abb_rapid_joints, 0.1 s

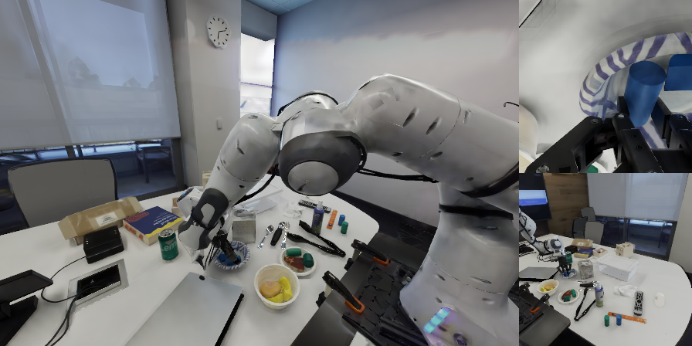R joints 45 70 -28 -84 14 124 123, 557 155 28, -23 -41 -88, 95 -28 -12, 29. Camera 85 490 611, 68 -65 -34, -68 -73 4
MoveAbsJ [45.3,69.6,-27.9,-83.7,13.8,124.0,122.7], vmax, fine, tool0;
g_MoveTo 28.7;

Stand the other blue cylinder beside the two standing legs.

MoveAbsJ [44.9,69.9,-27.6,-83.1,14.3,124.1,122.4], vmax, fine, tool0;
g_MoveTo 0.4;
